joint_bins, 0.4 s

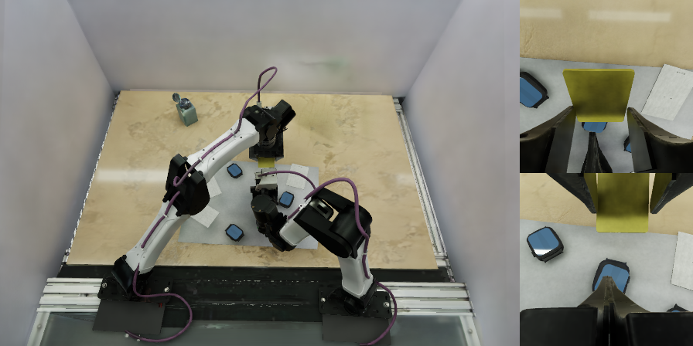R joints 55 114 37 61 46 11, 339 -29 49, 97 13 -21, 14 -99 0, 0. L joints -41 146 146 -71 -15 -43, 418 -36 88, 40 -2 -92, 6 -100 4, 53. Camera -156 -34 966, 50 1 -86, 6 -100 2

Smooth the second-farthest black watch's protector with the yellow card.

124 120 135 108 118 124 0 128 129 130 127 128 128 37
